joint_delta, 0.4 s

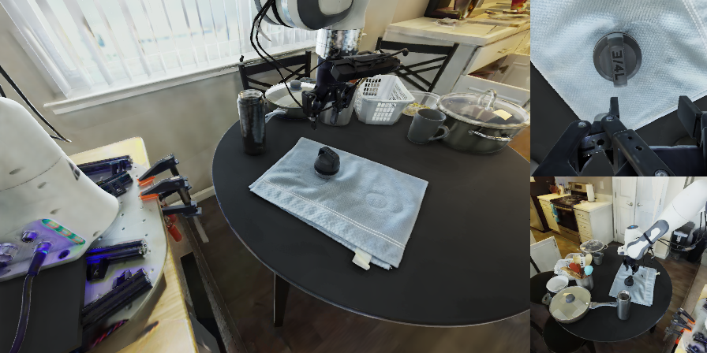R joints -8 28 6 -117 -5 144 -82, 593 -21 178, -1 -1 -100, -99 12 1, 59. Camera 214 -398 478, 33 64 -69, 87 -49 -4

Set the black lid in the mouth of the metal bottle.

R482574508560487522438501
